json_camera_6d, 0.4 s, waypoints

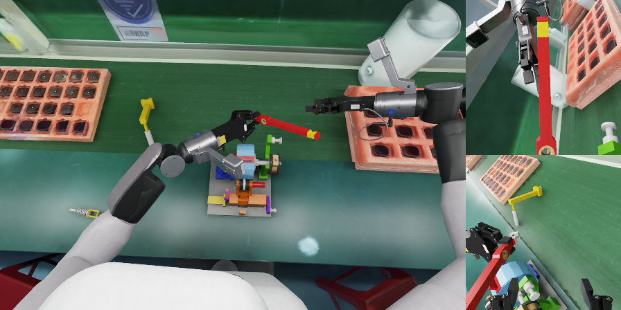R 219 -132 650, -82 -7 56, 55 -38 75, 69. L 65 -102 675, 83 -44 33, 17 77 61, 13. Camera 841, 0 -33 -94
{"right": {"position": [0.219, -0.132, 0.650], "rotation": [-0.157, -0.923, -0.351, 0.547, -0.378, 0.747], "gripper": 0.069}, "left": {"position": [0.065, -0.102, 0.675], "rotation": [0.525, 0.455, -0.719, 0.169, 0.772, 0.613], "gripper": 0.013}}

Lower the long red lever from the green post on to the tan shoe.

{"right": {"position": [0.219, -0.132, 0.650], "rotation": [-0.158, -0.923, -0.350, 0.547, -0.377, 0.747], "gripper": 0.070}, "left": {"position": [0.043, -0.091, 0.665], "rotation": [0.521, 0.427, -0.739, 0.239, 0.758, 0.607], "gripper": 0.000}}
